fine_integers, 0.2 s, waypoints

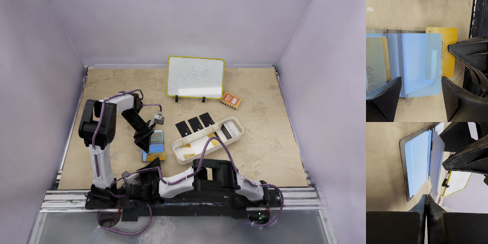R 163 123 39, 90 20 -39, 39 5 92, 1. L 231 162 39, -49 -59 -64, -78 -4 63, 60. Camera -159 13 957, 49 -1 -87, -1 -100 1
16251,12291,3929,13944,16671,11387,86,23143,16196,3872,18037,-13780,-452,6021

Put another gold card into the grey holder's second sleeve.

16483,12879,3960,14092,17104,11453,0,22942,16705,5186,18038,-13783,-513,6569
